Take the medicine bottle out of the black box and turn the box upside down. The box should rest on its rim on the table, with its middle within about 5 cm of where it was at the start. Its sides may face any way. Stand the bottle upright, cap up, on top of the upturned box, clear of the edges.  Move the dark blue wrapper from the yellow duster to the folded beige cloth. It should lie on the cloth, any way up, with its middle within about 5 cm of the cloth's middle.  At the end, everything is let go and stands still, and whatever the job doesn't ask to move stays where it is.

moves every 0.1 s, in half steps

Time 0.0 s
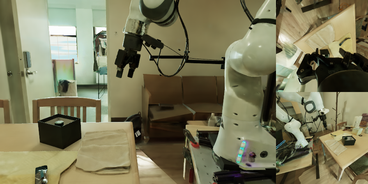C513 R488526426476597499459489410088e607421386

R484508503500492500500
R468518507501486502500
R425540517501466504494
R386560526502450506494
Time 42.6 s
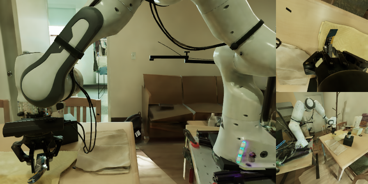C513 R428589371501600495407499463036e523454374

R522480509
R515484507
R510490503
R504498501
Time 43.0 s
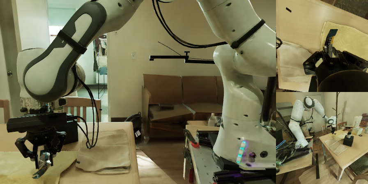C513 R430586372502600496407500462036e524451374

hold
R497506499
R496504501
R494504500
R494504500
R496504499
R496504499
R496504499
R496504499
R496504499
R496504499
R494502500
R494502500
R494500500
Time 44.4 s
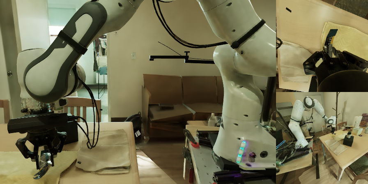C513 R431587372502600496408501462036e524451374

R496500499
hold
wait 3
R507500515
R515502526
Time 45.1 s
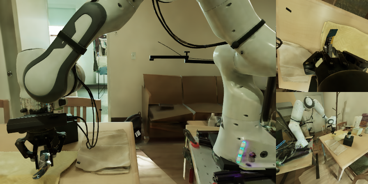C513 R430587373502600496407501462036e524451374

R539502565500498500490
R560502596
R583500626498494501490
R598490640498494501490
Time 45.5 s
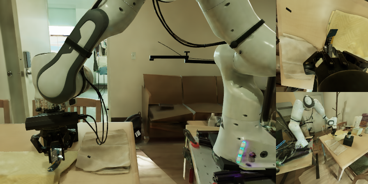C513 R436590388503600498407502462036e525450378

R607484641496492501490
R610480636494492502490
R610480630494492502490
R609480628494494502490
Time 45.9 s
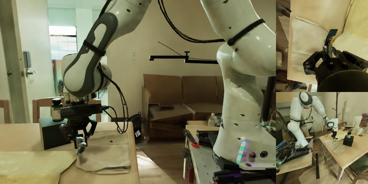C513 R449590412503600499408503460036e528445387

R604484621494494502490
R601488616495494504490
R580510585495494504490
R561532555495494504490
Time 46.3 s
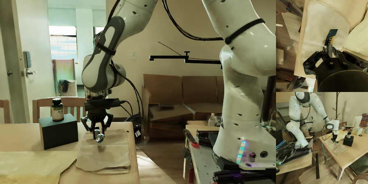C513 R462591431504600499409503459036e531443395

R536548519495494504490
R518562498495496504490
R506558487495496504490
R502550487497496503490
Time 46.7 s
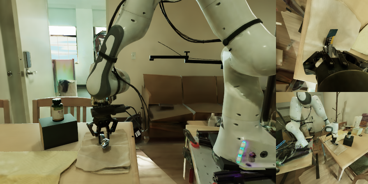C513 R465599433504600498409502458036e528446397

R499530492
R494514496e498506518
R494502496495498504526
R495498498495498504526
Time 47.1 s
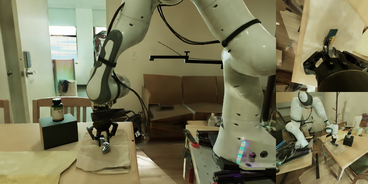C513 R465602432503600498409502458040e527448398

R497496499497498503526
R499496498497498503519
R501496497498498501510
R501496497
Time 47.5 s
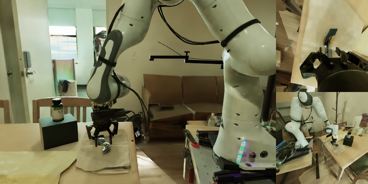C513 R465602432502600497409501458062e527448399

R501496497
R501496497
R502496499
R502496499
R502496499
R502496499
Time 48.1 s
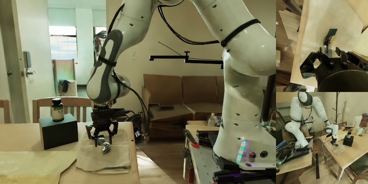C513 R464602432502600497410501457062e527448400

R504498499
R504484499
R506472498
R506432498500500500513
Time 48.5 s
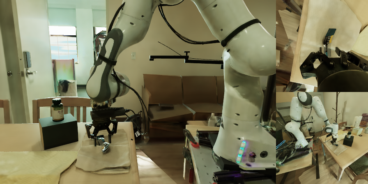C513 R464600432502600497410500457063e528446399

R508396499499500498513
R513370500499502498520
R514356497499504498511
R516380490499504498513
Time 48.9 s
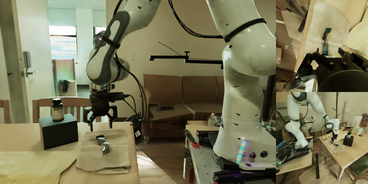C513 R463583434501600496410499455083e537438398

R517412488499504498505
R517454488
R516484490
R514500491503504497500
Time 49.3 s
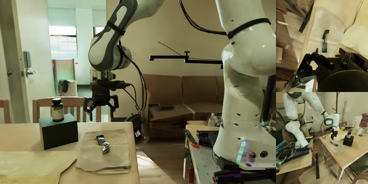C513 R464574433501600496410499456088e544432397

R510506492503504497500
R504504494
hold
hold
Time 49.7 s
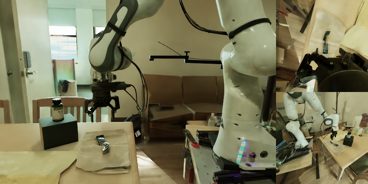C513 R465574432502600496410500457088e544432396

R497498503
hold
hold
hold
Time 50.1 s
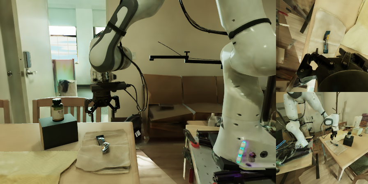C513 R465574432502600497410501457088e544432396

hold
hold
hold
hold
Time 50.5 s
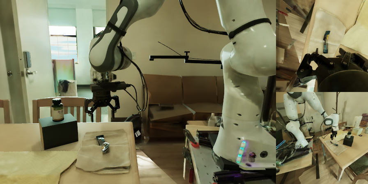C513 R465574432502600497410500457088e544432396

hold
hold
hold
hold
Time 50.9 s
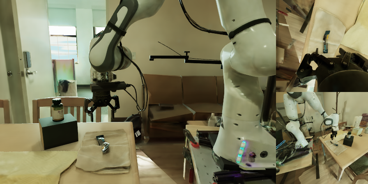C513 R465574432502600497410500457088e544432396

hold
hold
hold
hold
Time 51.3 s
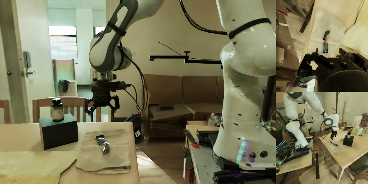C513 R465574432502600497410500457088e544432396

done
